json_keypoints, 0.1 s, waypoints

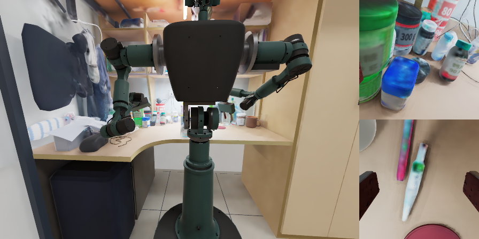R 564 -301 72, 19 -29 -94, -85 -52 -1, 65. L 405 407 173, 93 -2 -36, 11 -94 33, 86. Camera -646 57 304, 98 6 -20, 6 -100 0
{"right": {"points": [541.4, -266.4, 184.4, 600.1, -279.1, 72.2, 527.7, -323.0, 71.3]}, "left": {"points": [293.0, 409.9, 216.5, 410.5, 357.7, 190.4, 399.3, 457.2, 155.9]}}

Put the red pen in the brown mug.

{"right": {"points": [545.8, -265.1, 180.8, 602.6, -281.2, 68.4, 529.7, -320.9, 67.9]}, "left": {"points": [292.9, 410.8, 214.6, 410.3, 358.7, 188.3, 399.1, 458.2, 153.9]}}
